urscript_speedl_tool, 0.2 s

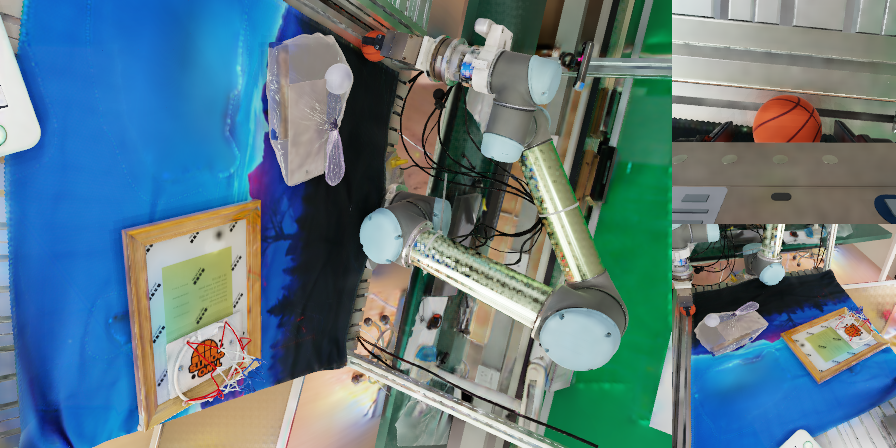R 933 621 16, 4 98 17, 98 -1 -21, 91. Camera 661, 74 59 -33, 62 -78 0

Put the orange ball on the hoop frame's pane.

speedl(in_tool([0.001, 0.000, 0.043, 0.00, 0.00, 0.00]), a=5)
rq_move(52)
